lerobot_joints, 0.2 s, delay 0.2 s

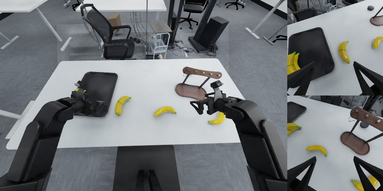R joints 15 27 -11 -119 -36 19 62, 438 -271 205, 64 30 -71, 42 -91 0, 99. L joints -14 -28 10 119 36 -19 -61, 440 270 206, 64 -30 -71, -43 -90 -1, 99. Torso joints 20. Base. Camera 217 23 626, 51 0 -86, -1 -100 0
{"right_j1.pos": 14.5, "right_j2.pos": 27.3, "right_j3.pos": -10.5, "right_j4.pos": -119.3, "right_j5.pos": -36.1, "right_j6.pos": 19.0, "right_j7.pos": 62.2, "right_grip.pos": 99, "left_j1.pos": -14.5, "left_j2.pos": -28.3, "left_j3.pos": 9.6, "left_j4.pos": 119.4, "left_j5.pos": 35.7, "left_j6.pos": -18.6, "left_j7.pos": -61.2, "left_grip.pos": 99, "t1.pos": 20.0, "forward.pos": 0.0, "left.pos": 0.0, "turn_left.pos": 0.0}

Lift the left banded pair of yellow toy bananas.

{"right_j1.pos": 14.5, "right_j2.pos": 27.2, "right_j3.pos": -10.5, "right_j4.pos": -119.2, "right_j5.pos": -36.0, "right_j6.pos": 19.0, "right_j7.pos": 62.2, "right_grip.pos": 99, "left_j1.pos": -14.5, "left_j2.pos": -28.3, "left_j3.pos": 9.6, "left_j4.pos": 119.4, "left_j5.pos": 35.7, "left_j6.pos": -18.6, "left_j7.pos": -61.2, "left_grip.pos": 99, "t1.pos": 20.0, "forward.pos": 20.4, "left.pos": 1.5, "turn_left.pos": 0.0}
